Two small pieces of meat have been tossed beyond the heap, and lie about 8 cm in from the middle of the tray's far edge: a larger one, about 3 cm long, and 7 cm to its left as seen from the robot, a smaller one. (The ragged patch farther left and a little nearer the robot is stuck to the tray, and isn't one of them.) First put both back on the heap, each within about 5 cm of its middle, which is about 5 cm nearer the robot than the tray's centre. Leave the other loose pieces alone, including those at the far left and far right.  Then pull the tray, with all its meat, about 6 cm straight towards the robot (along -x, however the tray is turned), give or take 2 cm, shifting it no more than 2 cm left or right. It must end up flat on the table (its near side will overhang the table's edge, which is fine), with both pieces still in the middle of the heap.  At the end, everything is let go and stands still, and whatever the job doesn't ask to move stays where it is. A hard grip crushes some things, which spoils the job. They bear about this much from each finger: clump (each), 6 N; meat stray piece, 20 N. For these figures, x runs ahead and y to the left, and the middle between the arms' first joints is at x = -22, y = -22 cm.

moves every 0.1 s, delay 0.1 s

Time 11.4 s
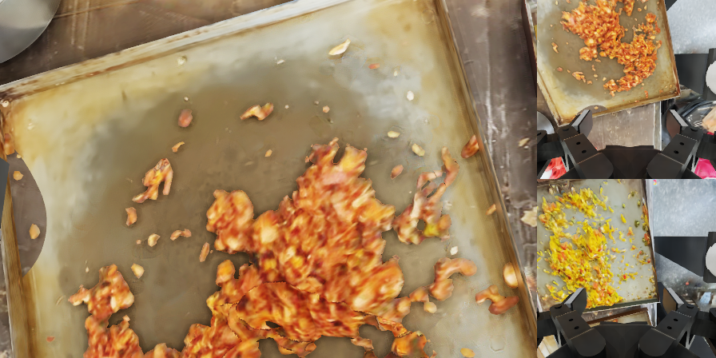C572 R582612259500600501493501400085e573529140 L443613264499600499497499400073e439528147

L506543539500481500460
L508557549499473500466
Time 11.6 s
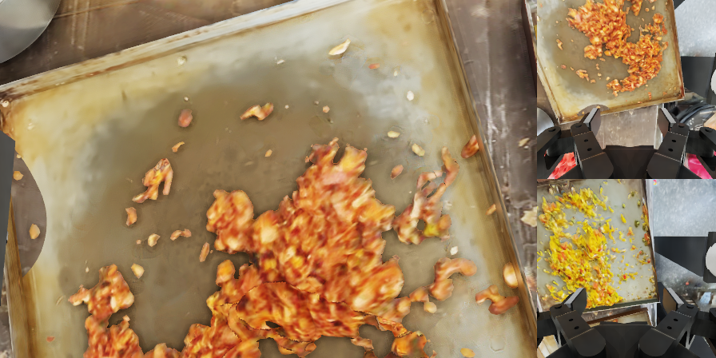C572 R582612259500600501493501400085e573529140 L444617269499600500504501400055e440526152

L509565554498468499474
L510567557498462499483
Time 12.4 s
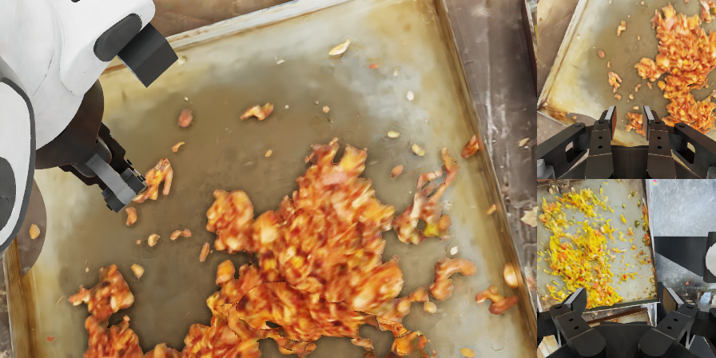C572 R582612259500600501493501400085e573529140 L449650297500600500572500430030e442523198

L507569557499459500500
L506566547500465500500
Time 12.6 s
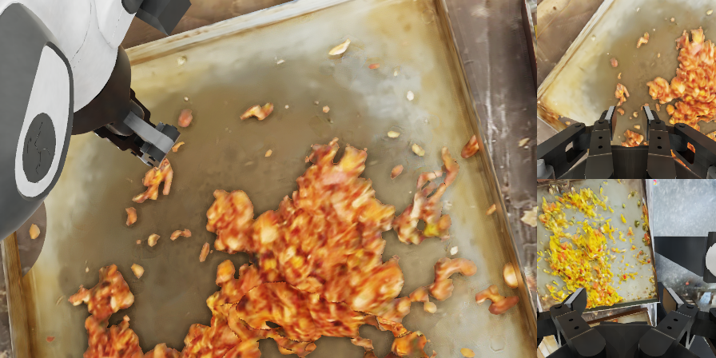C572 R582612259500600501493501400085e573529140 L450659305500600500585500448030e441526211

L505563539500469500500
L504555528500477501500
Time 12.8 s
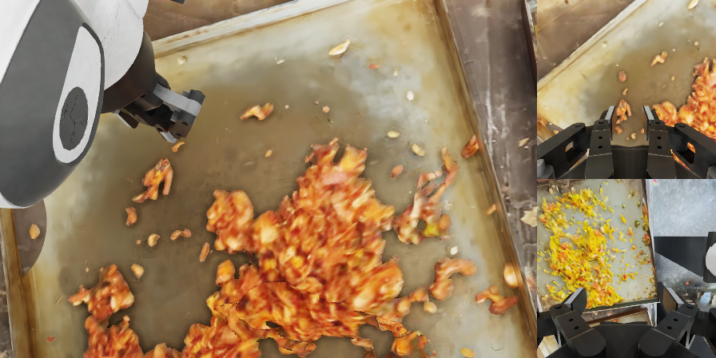C572 R582612259500600501493501400085e573529140 L451668311501600500593499464030e441531221

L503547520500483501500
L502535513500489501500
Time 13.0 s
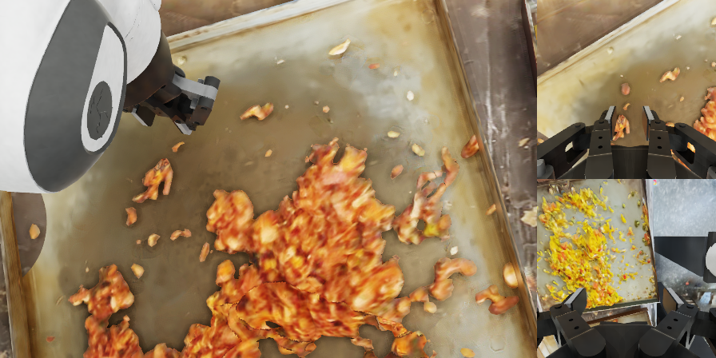C572 R582612259500600501493501400085e573529140 L452676314501600500597499475030e441536229

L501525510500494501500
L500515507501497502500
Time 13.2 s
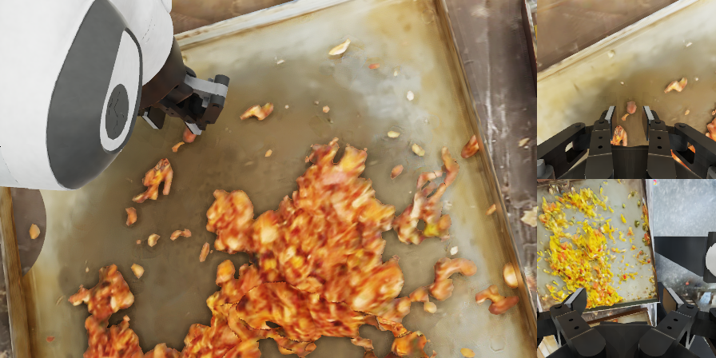C572 R582612259500600501493501400085e573529140 L452681315501600499598499480030e441539233

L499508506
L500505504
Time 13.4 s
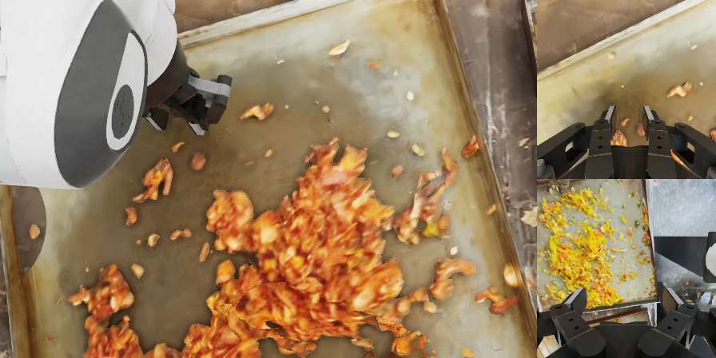C572 R582612259500600501493501400085e573529140 L452683316501600499598499482030e441540234

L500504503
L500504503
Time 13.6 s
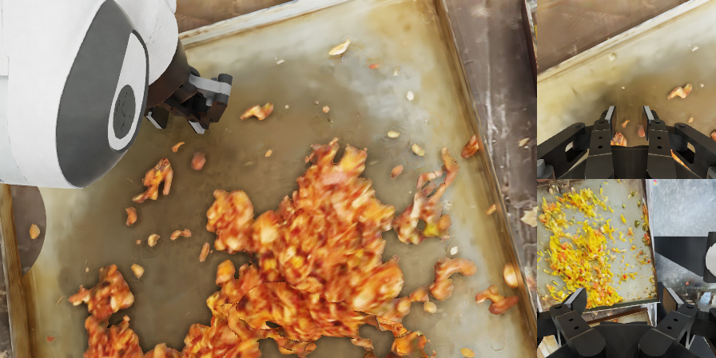C572 R582612259500600501493501400085e573529140 L452683316501600499598499482030e441540234

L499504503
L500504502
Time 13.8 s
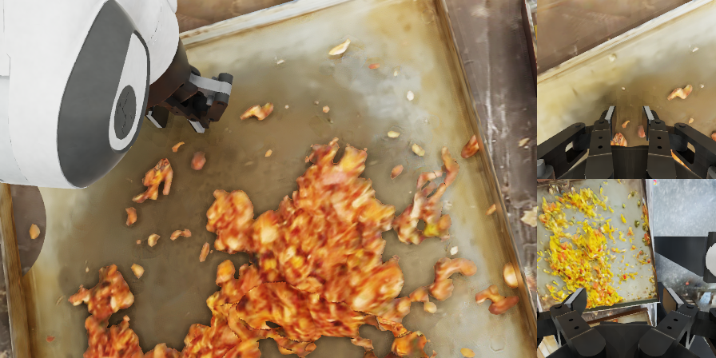C572 R582612259500600501493501400085e573529140 L452683317500600500598500482030e442540234

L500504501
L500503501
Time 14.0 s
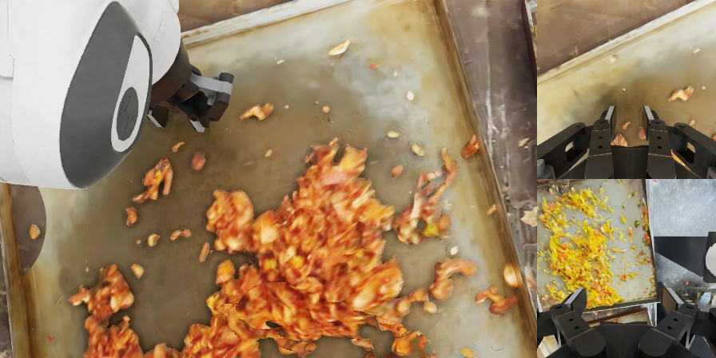C572 R582612259500600501493501400085e573529140 L452684317500600500598500482030e442540235

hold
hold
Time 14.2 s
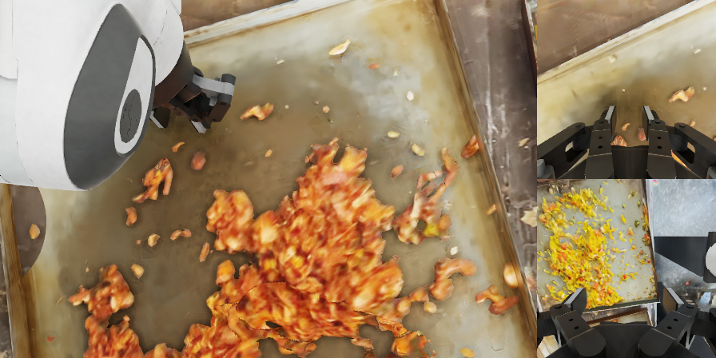C572 R582612259500600501493501400085e573529140 L452684317500600500598500482030e442541235

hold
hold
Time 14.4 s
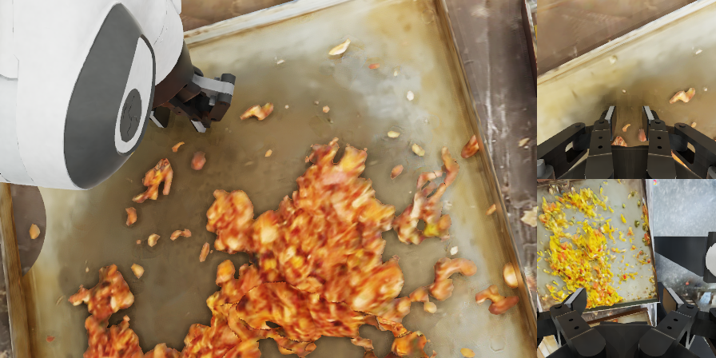C572 R582612259500600501493501400085e573529140 L452684317499600500598501483030e442541235

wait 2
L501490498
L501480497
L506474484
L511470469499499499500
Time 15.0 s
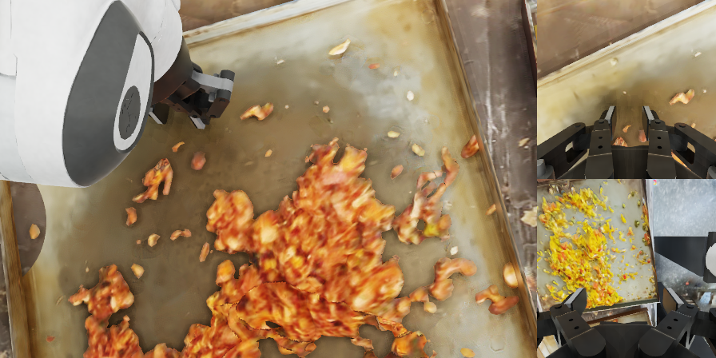C572 R582612259500600501493501400085e573529140 L452683318500600501598501482030e442540235

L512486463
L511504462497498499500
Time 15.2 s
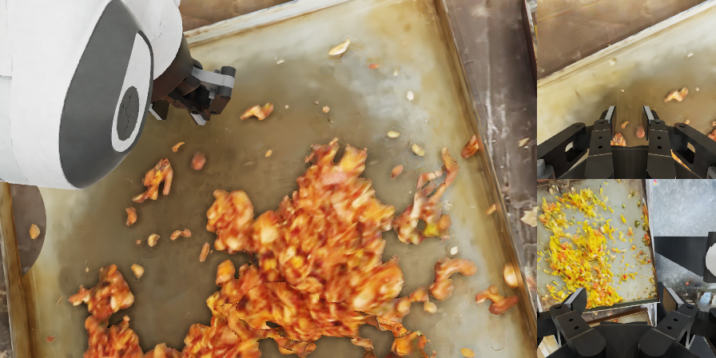C572 R582612259500600501493501400085e573529140 L453680317499600502598501482030e443539232

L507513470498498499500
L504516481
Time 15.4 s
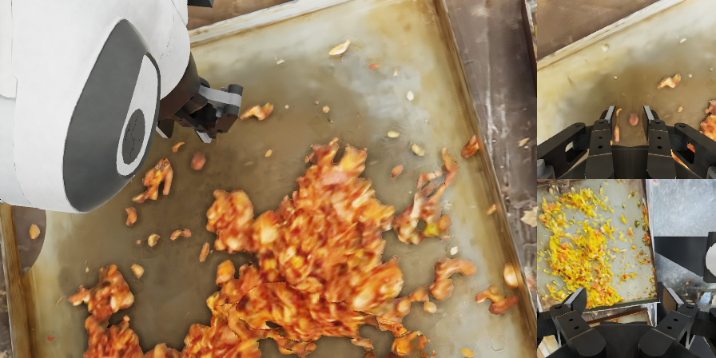C572 R582612259500600501493501400085e573529140 L455681312499600501599501483030e443537230

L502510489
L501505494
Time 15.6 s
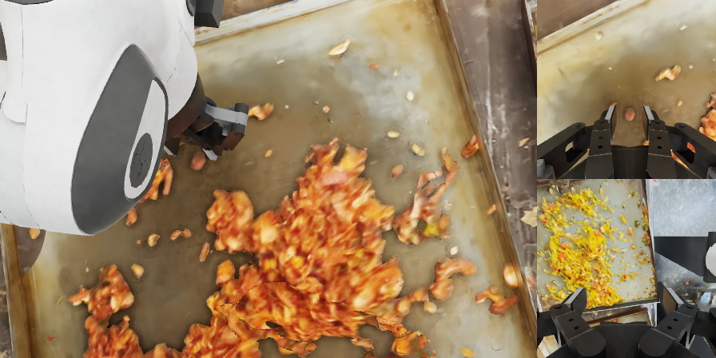C572 R582612259500600501493501400085e573529140 L455683309499600500599501483030e444537231

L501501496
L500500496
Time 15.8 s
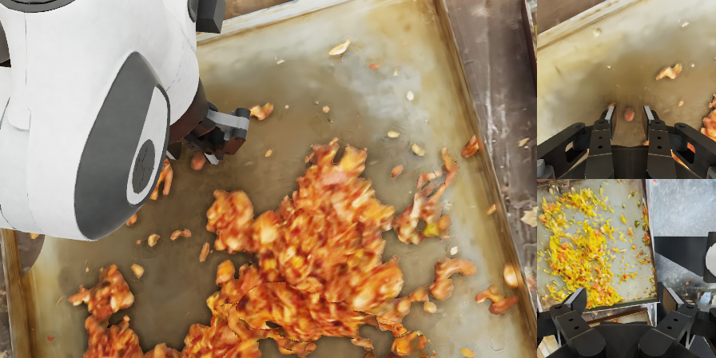C572 R582612259500600501493501400085e573529140 L455684309500600500599500483030e444538231

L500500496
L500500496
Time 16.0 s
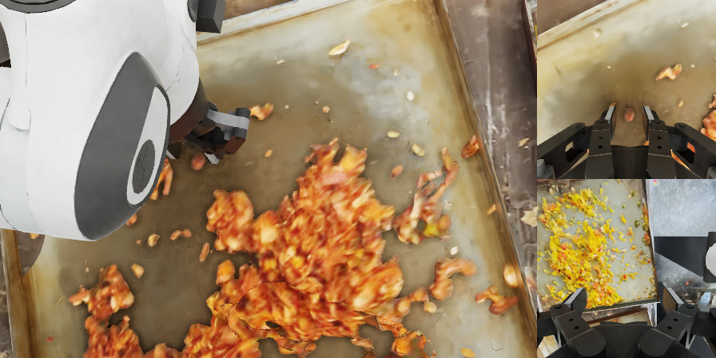C572 R582612259500600501493501400085e573529140 L455684309500600500599500484030e444538231

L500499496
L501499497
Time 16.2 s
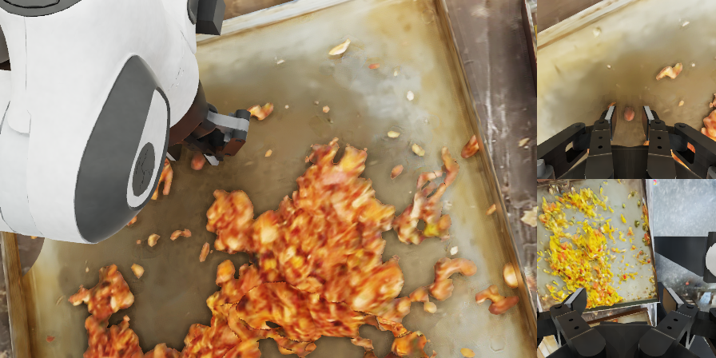C572 R582612259500600501493501400085e573529140 L455684309500600500599500484030e444538231

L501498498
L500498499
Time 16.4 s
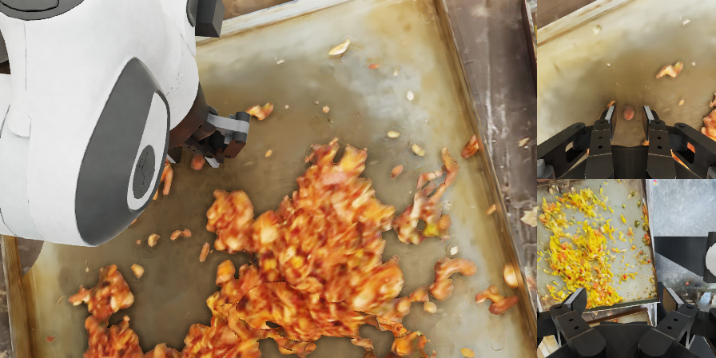C572 R582612259500600501493501400085e573529140 L455685308500600500599500484030e444538231

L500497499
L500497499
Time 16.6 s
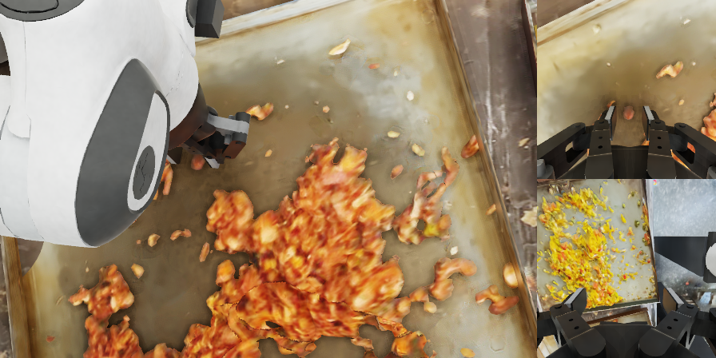C572 R582612259500600501493501400085e573529140 L455685308500600500599500485030e444538231

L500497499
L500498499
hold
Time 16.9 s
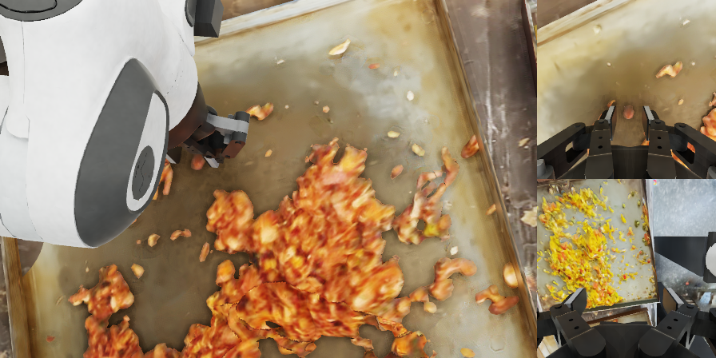C572 R582612259500600501493501400085e573529140 L455684308500600500599500485030e444537231

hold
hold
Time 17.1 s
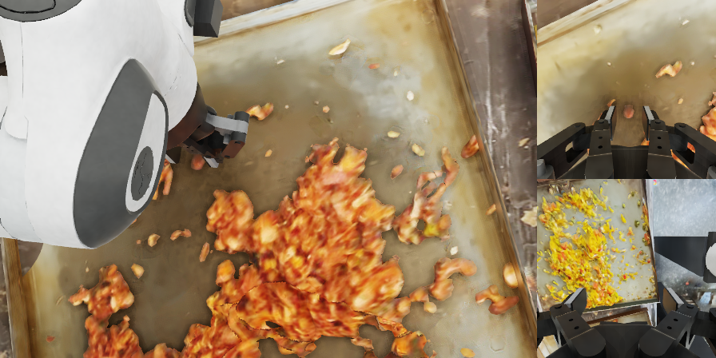C572 R582612259500600501493501400085e573529140 L455684308500600500599500485030e444537231

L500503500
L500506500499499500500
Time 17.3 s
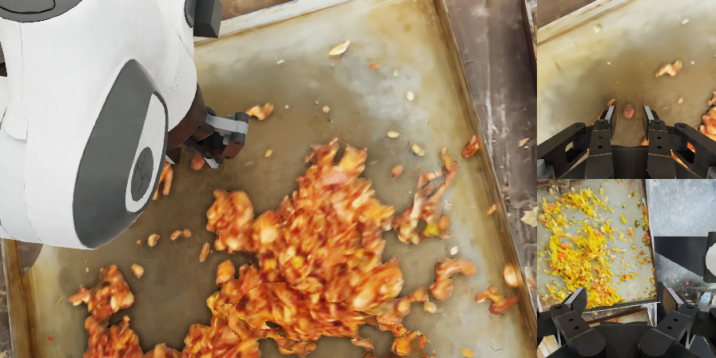C572 R582612259500600501493501400085e573529140 L455684308500600500599500485030e444537231

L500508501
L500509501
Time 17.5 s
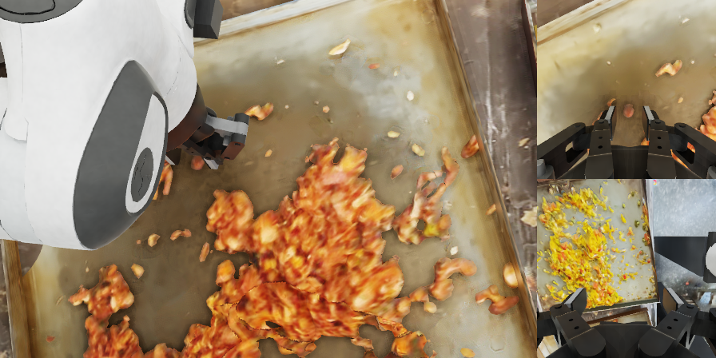C572 R582612259500600501493501400085e573529140 L455684308500600500599500485030e444537231

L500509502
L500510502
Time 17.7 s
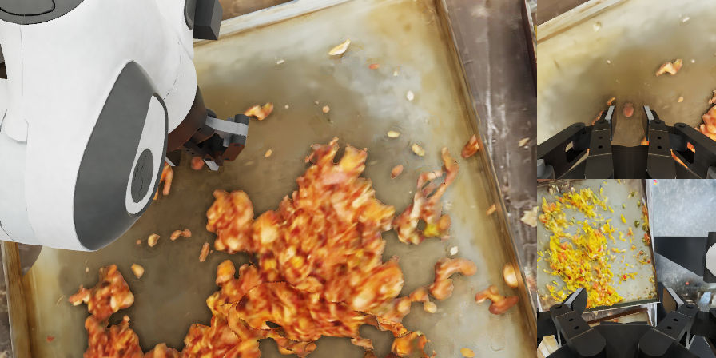C572 R582612259500600501493501400085e573529140 L455684308500600500599500485030e444537231

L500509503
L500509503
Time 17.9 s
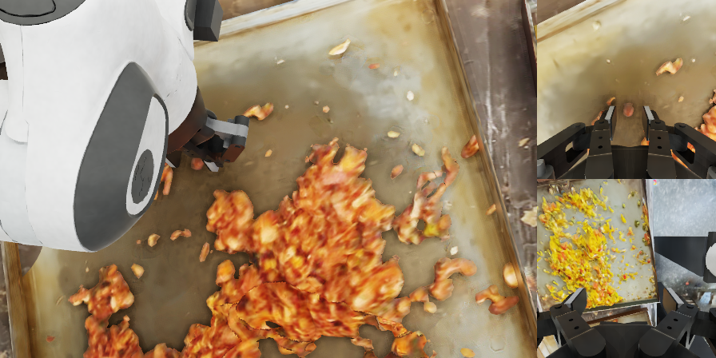C572 R582612259500600501493501400085e573529140 L455685307500600500599500485030e444537231

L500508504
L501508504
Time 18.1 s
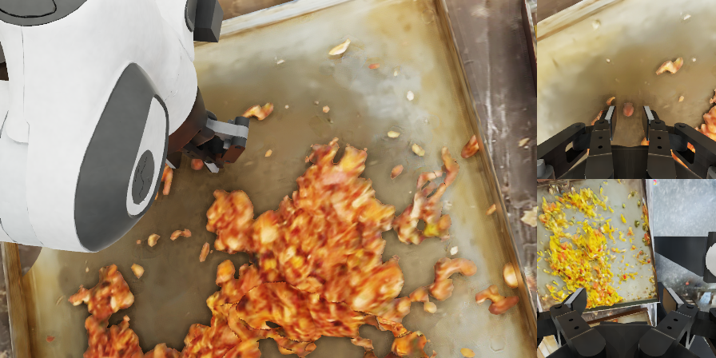C572 R582612259500600501493501400085e573529140 L455685307500600500599500485030e444537231

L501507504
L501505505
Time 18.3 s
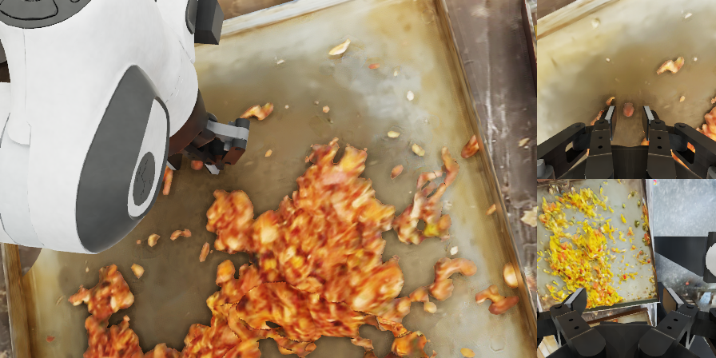C572 R582612259500600501493501400085e573529140 L455686307500600499599500485030e444538232

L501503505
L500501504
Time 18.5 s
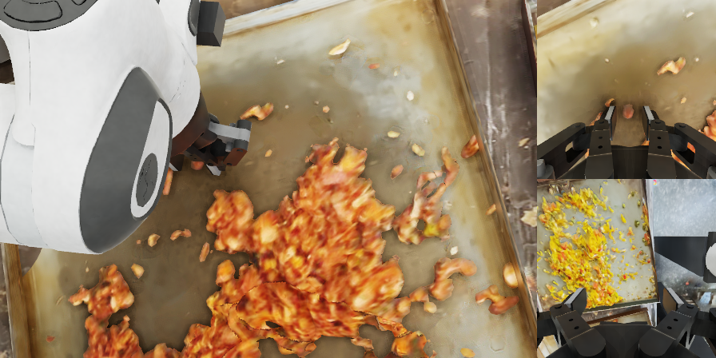C572 R582612259500600501493501400085e573529140 L455687307500600499599500485030e444538232

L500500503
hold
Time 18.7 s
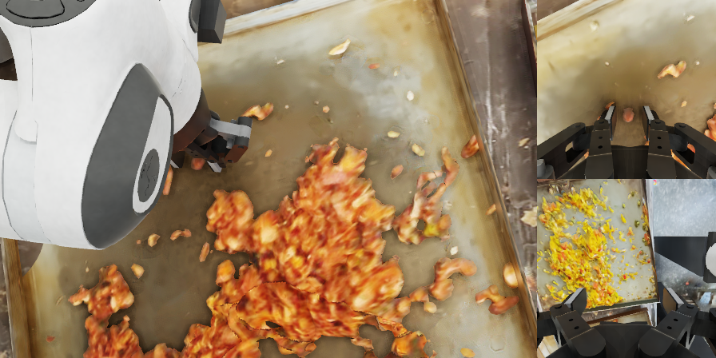C572 R582612259500600501493501400085e573529140 L455687308500600500599500485030e444539233

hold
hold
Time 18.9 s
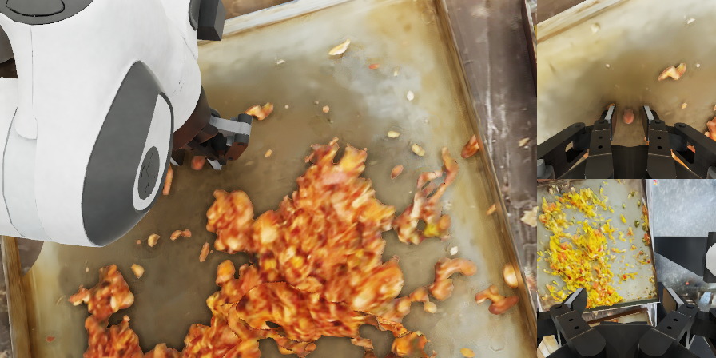C572 R582612259500600501493501400085e573529140 L455687309500600500599500485030e444539233

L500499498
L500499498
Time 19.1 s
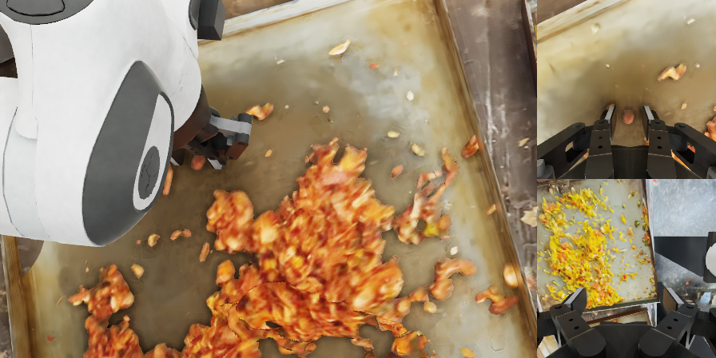C572 R582612259500600501493501400085e573529140 L456687309500600500599500486030e444539233

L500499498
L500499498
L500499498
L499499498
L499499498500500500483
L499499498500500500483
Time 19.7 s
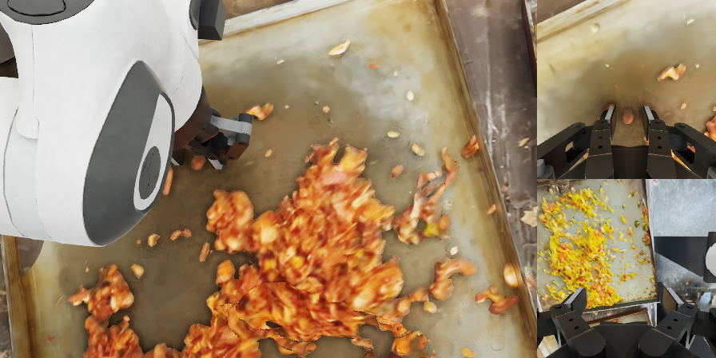C572 R582612259500600501493501400085e573529140 L456687309500600500599500486027e444539233

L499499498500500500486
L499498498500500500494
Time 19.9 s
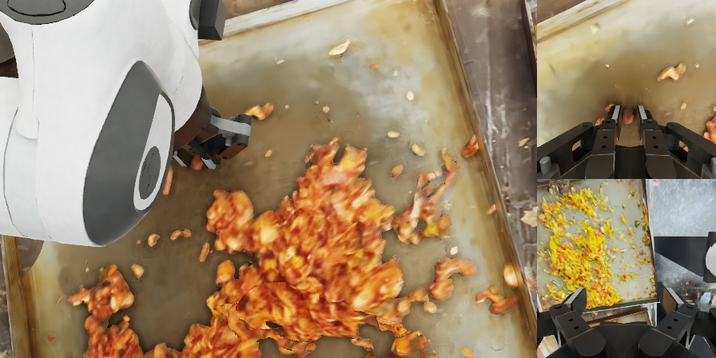C572 R582612259500600501493501400085e573529140 L456687309500600500599500486015e444539233

L500489497
L501480495
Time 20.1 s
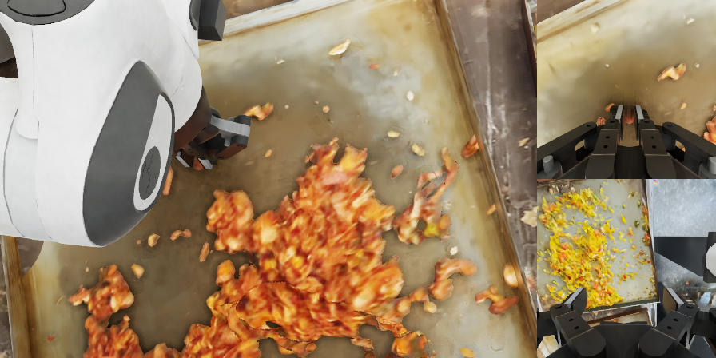C572 R582612259500600501493501400085e573529140 L456687309500600500599500486013e444539233

L511468479500503500500
L521458461500507500500
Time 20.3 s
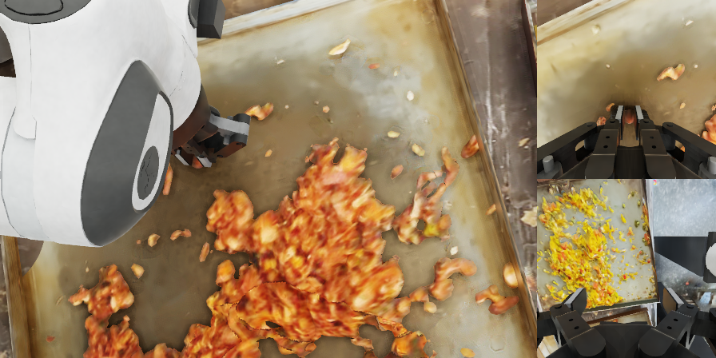C572 R582612259500600501493501400085e573529140 L456685308500600501599500485012e444537231

L533463441499517500500
L540472427499525500500
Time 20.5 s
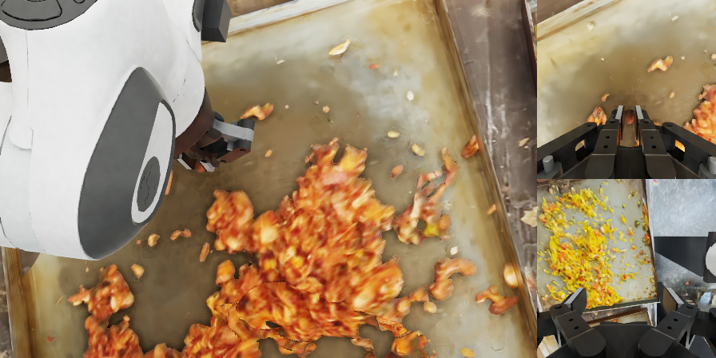C572 R582612259500600501493501400085e573529140 L460680303500600501598500480012e445533225

L538484425499533501500
L533494430500538501500
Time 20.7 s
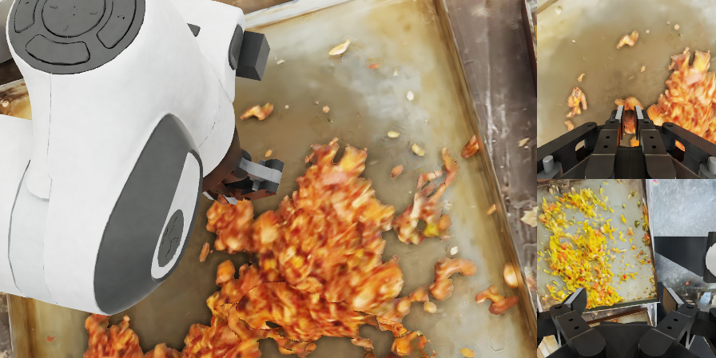C572 R582612259500600501493501400085e573529140 L465677295500600500595500470012e446530220

L524502446501537500500
L517508459502534500500
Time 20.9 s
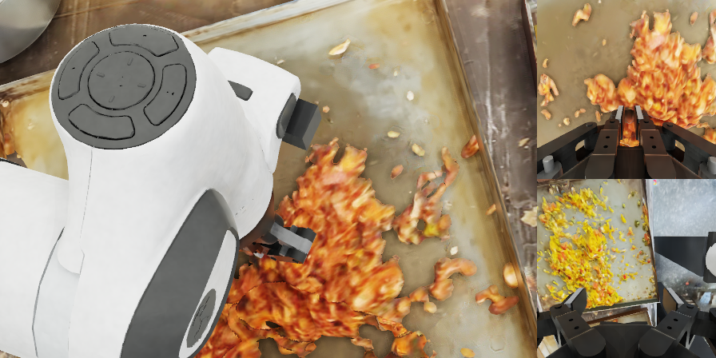C572 R582612259500600501493501400085e573529140 L471677284500600498589499454012e447528215

L508510476502524500500
L504510488502516500500
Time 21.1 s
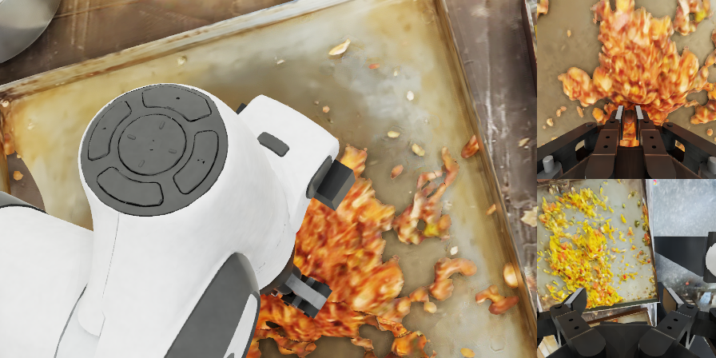C572 R582612259500600501493501400085e573529140 L474679278500600498581499441012e448527212

L502506497502510500500
L502504501502507499500
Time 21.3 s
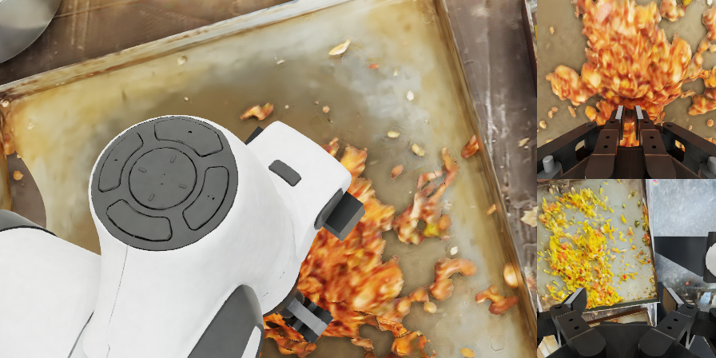C572 R582612259500600501493501400085e573529140 L474680275499600499577500436012e448527212

L502503503501505499500
L502503503501504499500
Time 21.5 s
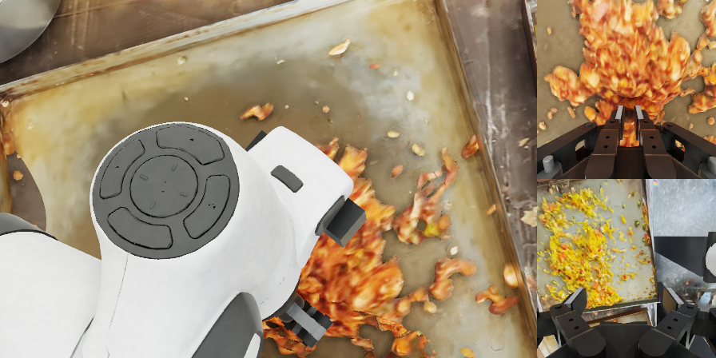C572 R582612259500600501493501400085e573529140 L474680275499600499575500434012e448527212

L502502503501503499500
L502502503501503499500
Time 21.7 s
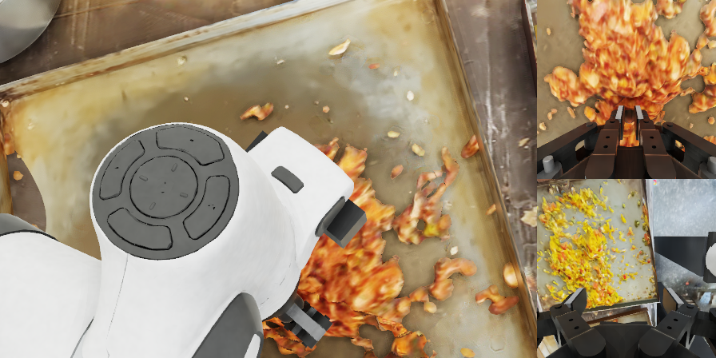C572 R582612259500600501493501400085e573529140 L474680275500600499575500434012e448527212

L501502503
L501502502
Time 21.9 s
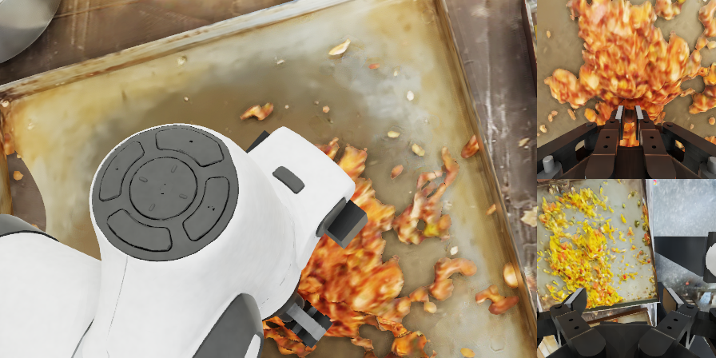C572 R582612259500600501493501400085e573529140 L474681275500600500574500433012e448527213

L500501502
L500501501
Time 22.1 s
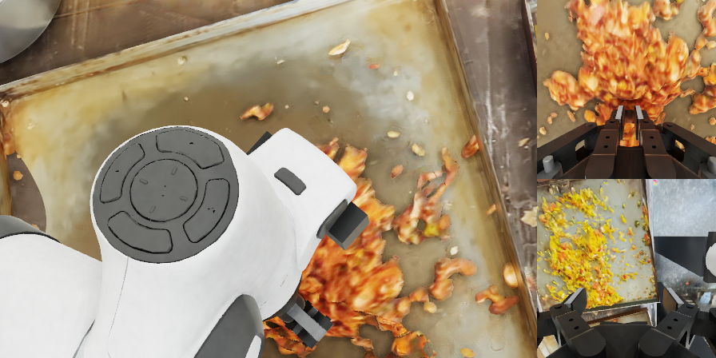C572 R582612259500600501493501400085e573529140 L475681275500600500573500432012e448527213

hold
hold
